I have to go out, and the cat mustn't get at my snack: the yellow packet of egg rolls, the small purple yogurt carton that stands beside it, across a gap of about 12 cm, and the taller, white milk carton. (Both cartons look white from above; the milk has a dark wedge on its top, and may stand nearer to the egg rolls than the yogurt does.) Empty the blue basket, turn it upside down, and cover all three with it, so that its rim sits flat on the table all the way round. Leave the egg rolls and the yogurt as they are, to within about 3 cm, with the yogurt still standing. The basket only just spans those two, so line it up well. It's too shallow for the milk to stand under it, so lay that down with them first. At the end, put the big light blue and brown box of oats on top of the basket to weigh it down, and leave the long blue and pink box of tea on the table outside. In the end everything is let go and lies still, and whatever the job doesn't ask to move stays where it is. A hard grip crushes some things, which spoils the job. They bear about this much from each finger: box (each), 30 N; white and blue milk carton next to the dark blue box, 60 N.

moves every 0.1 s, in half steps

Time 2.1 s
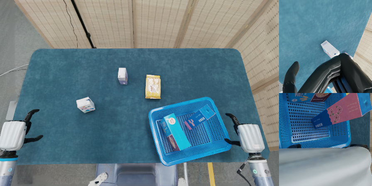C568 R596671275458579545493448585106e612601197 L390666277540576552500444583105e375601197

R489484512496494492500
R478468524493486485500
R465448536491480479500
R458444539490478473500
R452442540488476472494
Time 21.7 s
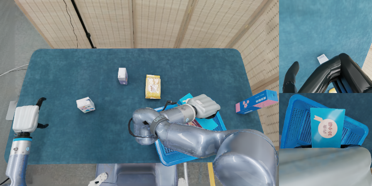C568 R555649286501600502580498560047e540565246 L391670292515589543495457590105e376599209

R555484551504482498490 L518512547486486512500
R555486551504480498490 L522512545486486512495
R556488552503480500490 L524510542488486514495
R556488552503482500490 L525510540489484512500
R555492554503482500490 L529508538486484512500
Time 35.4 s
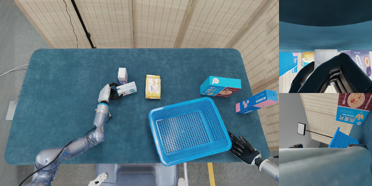C568 R610687268455468583500593536099e609611205 L471705332585539534463500593038e424636240

R490512486496518529500
R493510490498514520500
R493508490499512519500
R493510490498514523500
R491510489498512520500 Le506492509
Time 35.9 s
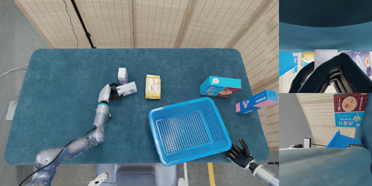C568 R609689265473463589486593535099e608617201 L471705331585539534463500593038e424636240

R493506493498510516500 Le506492509
R496506495497510515500
R496504495499506509500
R497502498
hold
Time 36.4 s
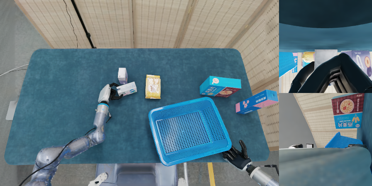C568 R608690264481462590481592535099e608619200 L471705331585540534463500593038e425635241

hold
hold
L500502500500500500532
L500502500500500500532
L500500500500500500526
L493492507503498500507
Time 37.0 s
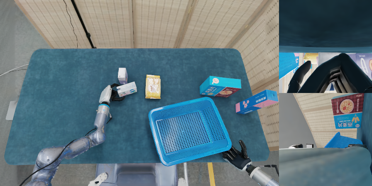C568 R608690264481462591481592535099e608619200 L472706330586540532465501594059e425635241

L491492509
L493494507
L495496504
R485498497 L487476498
R471496492498498499500 L480454493
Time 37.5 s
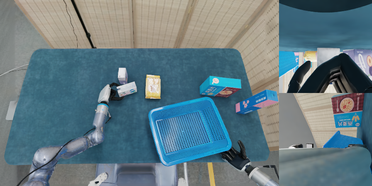C568 R606690263480462590481592534099e608618200 L471703330586540532465500594060e422633242

R470496491496498502500 L464442492496498495500
R471496492497498505500 L459444485493498490500
R470498491495496507500 L456464479485496480508
R469498488495496507500 L461482475480496473508
R464500485494494508500 L468496472475498470511
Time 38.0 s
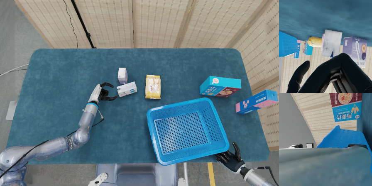C568 R598689261480464591476592531099e610612201 L462694325591529530464517592066e406623241

R459502481494492513500 L472498473475498470509
R453502479491490516500 L475498473474498471511
R447502477490488517500 L478496472474498471508
R443502477490488517500 L482494473474496471510
R443502477490490517500 L485494472474496471508
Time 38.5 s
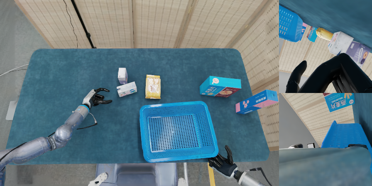C568 R587690256478468592462590522099e609612202 L457693319595511528470546583077e396615237

R443502477490490517500 L490492473474496471510
R445502478490488517500 L490490473472496473508
R449502479491490516500 L492490473471496475510
R452502481492490514500e500508497 L496490470471496475508
R478504489495494511500e497514493 L501490474471496475509
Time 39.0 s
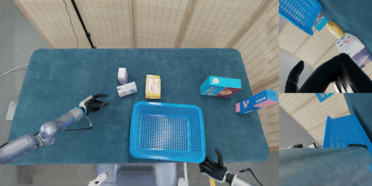C568 R575690252475472593449585512099e609614204 L455690312595496532480571568088e393607236

R502504497497496508500 L504490473471494475507
R528506512 L506490475471494475509
R537504524 L507490473471496475508
R526500546500498497500 L509492474470496476509
R513496561 L513494475470496476507
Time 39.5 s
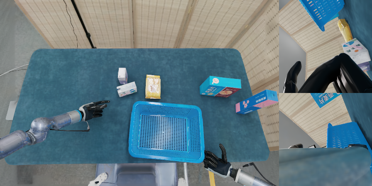C568 R582691259475474593447584510099e606620205 L457688306590484540495589546098e394601239

R508494555 L516496474470496476506
R505494541502500497500 L516496474470494476500
R501498520 L519500474470494476500
R501498508 L520502475470496476500
L520504475470496476500
